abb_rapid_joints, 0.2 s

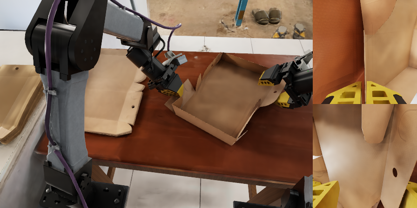R joints -18 102 58 -37 -38 13, 341 -230 46, 30 56 -77, -34 -69 -63, 59. L joints -13 123 79 -52 48 15, 323 27 28, -24 -71 -66, -33 -58 74, 1. Camera -84 -4 542, 57 15 -81, 15 -99 -8
T_ROB_R: MoveAbsJ [-17.5,101.8,58.3,-37.2,-38.3,12.7], vmax, fine, tool0;
T_ROB_R: g_MoveTo 59.1;
T_ROB_L: MoveAbsJ [-13.3,122.9,79.1,-52.3,48.3,15.4], vmax, fine, tool0;
T_ROB_L: g_MoveTo 1.3;

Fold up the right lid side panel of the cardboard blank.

T_ROB_R: MoveAbsJ [-12.9,105.1,68.0,-49.2,-27.8,16.1], vmax, fine, tool0;
T_ROB_R: g_MoveTo 60.4;
T_ROB_L: MoveAbsJ [-13.3,123.0,79.3,-52.5,47.3,15.5], vmax, fine, tool0;
T_ROB_L: g_MoveTo 0.0;
